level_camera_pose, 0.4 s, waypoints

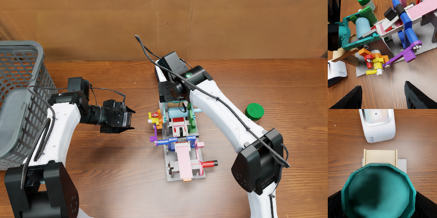R 36 687 444, -6 88 47, 99 1 10, 79. L -116 672 327, 78 60 17, -8 36 -93, 48. Camera 866, -1 88 48, 100 1 0
R509672361494588547599501510079 L471668332578560517492536407048

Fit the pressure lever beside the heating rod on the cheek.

R509673361495590543599500510069 L471668332579560516492536407048
